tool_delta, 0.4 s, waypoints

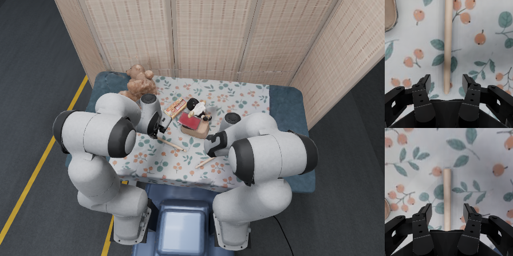R 181 1120 486, 0 100 0, 52 0 -85, 50. L -182 1113 580, 0 100 0, -42 0 -91, 50. Camera 1196, 1 88 48, 100 -1 0

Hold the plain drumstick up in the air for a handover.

R500499500500500500501 L501497506500500502499
